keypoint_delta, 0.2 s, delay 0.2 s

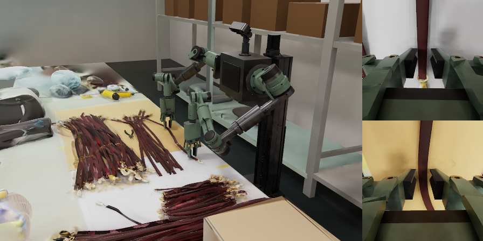R -91 840 2194, 0 100 -2, -94 -1 -35, 23. L 62 842 1754, 0 100 1, 84 -1 54, 23. Camera 864, 0 34 94, 100 0 0

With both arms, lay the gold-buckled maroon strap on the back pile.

R502503500503499502495499498 L497502498504500502496500497
